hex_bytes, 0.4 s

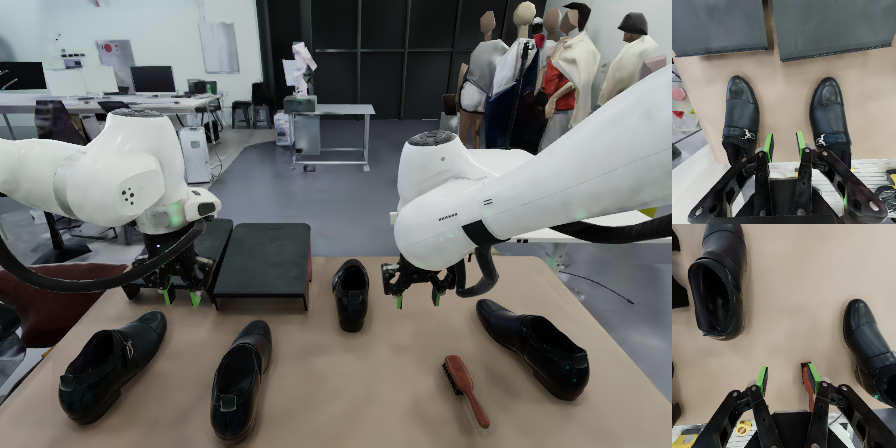R 157 467 581, 6 99 16, 100 -6 3, 61. L -288 434 555, -5 99 9, 100 5 -3, 37. Camera 591, 0 45 89, 100 1 0

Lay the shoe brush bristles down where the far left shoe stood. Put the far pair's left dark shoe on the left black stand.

5229FF82187576B78E41D9D9C3E7D776E89A8068E4
